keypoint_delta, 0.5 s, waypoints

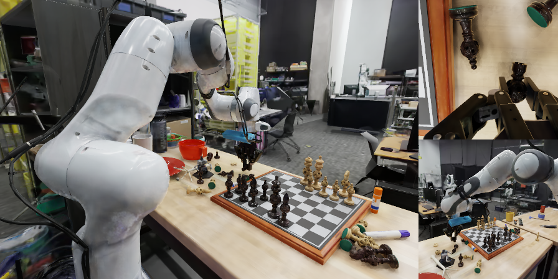R 169 369 945, 2 100 1, -70 1 71, 26. Camera 398, 0 25 97, 100 0 0

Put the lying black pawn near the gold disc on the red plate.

R497482496477499514514499477
